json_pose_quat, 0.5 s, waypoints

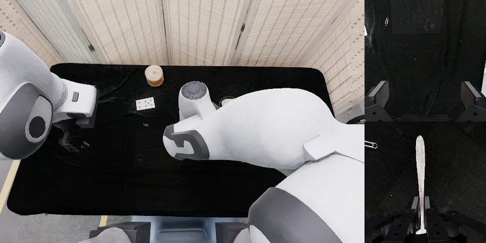R 415 -41 68, -2 -1 -100, -63 78 1, 5. L 338 260 331, 4 1 -100, -100 0 -4, 85. Camera 128 -13 849, 41 1 -91, 0 -100 -1
{"right": {"position": [0.415, -0.041, 0.068], "rotation": [0.013, 0.332, -0.943, 0.001], "gripper": 0.005}, "left": {"position": [0.338, 0.260, 0.331], "rotation": [0.017, -0.709, 0.705, -0.012], "gripper": 0.085}}

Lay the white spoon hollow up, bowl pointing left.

{"right": {"position": [0.296, -0.004, 0.063], "rotation": [0.001, 0.623, -0.782, 0.000], "gripper": 0.000}}
